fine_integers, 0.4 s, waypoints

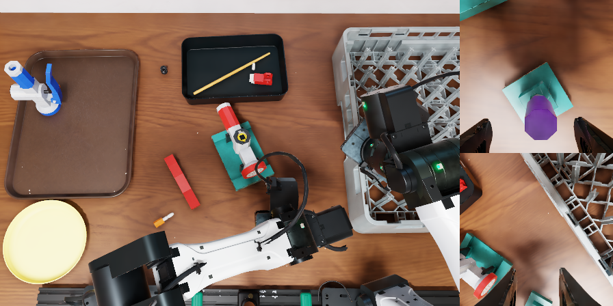R 275 -196 253, 47 -5 -88, -53 -82 -23, 28. L 166 -59 79, 34 0 -94, 3 -100 1, 55. Camera 29 38 898, 34 1 -94, 1 -100 0
27535,-19550,25261,-28103,9097,-7256,2792,16634,-5935,7948,30916,495,5381,5545

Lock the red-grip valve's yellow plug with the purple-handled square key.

27534,-19543,25248,-28112,9094,-7244,2786,17241,-6073,6308,30928,493,5377,5622
